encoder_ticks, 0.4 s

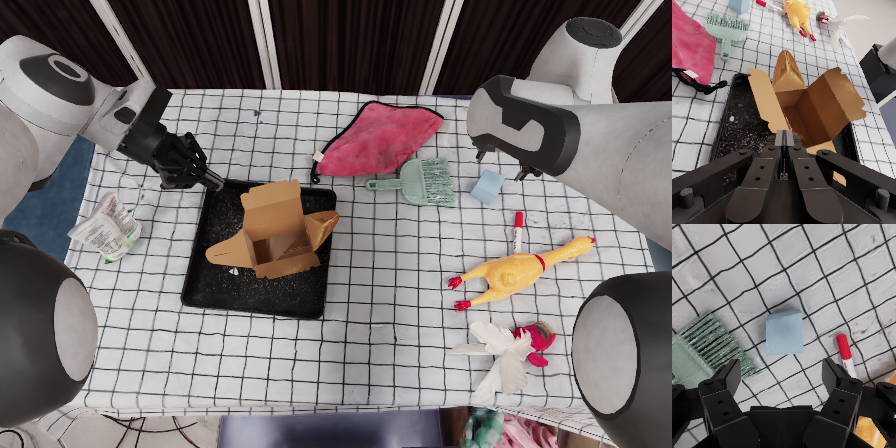R joints -4 23 -5 -112 3 135 -22, 606 -345 128, -1 0 -100, -55 -84 1, 71. L joints -6 28 19 -104 -48 93 76, 552 199 184, -25 -71 -65, -95 8 29, 1. Camera 193 -11 853, 38 -1 -93, -2 -100 1
2001,2314,1986,771,2078,3580,1794,71,1984,2361,2267,868,1505,3101,2911,1

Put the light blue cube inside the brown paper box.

1994,2364,1988,782,2086,3626,1782,71,1984,2361,2267,868,1505,3101,2911,0
